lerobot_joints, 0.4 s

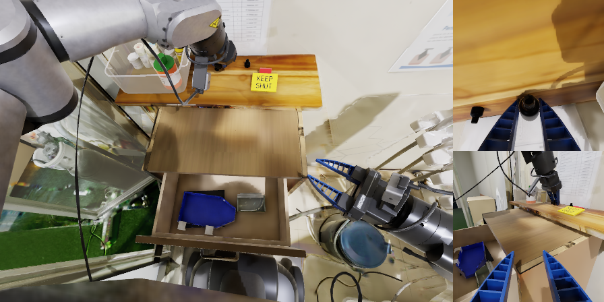R joints 18 -51 9 -103 30 -53 -29, 290 -165 -1, 49 87 -4, 87 -49 0, 42. L joints -99 36 -95 -55 -92 -54 54, 614 103 17, 46 -1 -89, 17 98 7, 27. Camera 135 -10 444, 39 13 -91, 10 -99 -9
{"right_j1.pos": 18.2, "right_j2.pos": -50.9, "right_j3.pos": 8.6, "right_j4.pos": -102.6, "right_j5.pos": 30.4, "right_j6.pos": -52.7, "right_j7.pos": -29.2, "right_grip.pos": 41, "left_j1.pos": -99.5, "left_j2.pos": 36.1, "left_j3.pos": -94.8, "left_j4.pos": -55.0, "left_j5.pos": -91.5, "left_j6.pos": -53.6, "left_j7.pos": 54.3, "left_grip.pos": 26}

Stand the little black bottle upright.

{"right_j1.pos": 18.2, "right_j2.pos": -50.9, "right_j3.pos": 8.6, "right_j4.pos": -102.6, "right_j5.pos": 30.4, "right_j6.pos": -52.7, "right_j7.pos": -29.2, "right_grip.pos": 41, "left_j1.pos": -103.5, "left_j2.pos": 39.1, "left_j3.pos": -90.8, "left_j4.pos": -58.1, "left_j5.pos": -84.0, "left_j6.pos": -62.1, "left_j7.pos": 48.3, "left_grip.pos": 16}
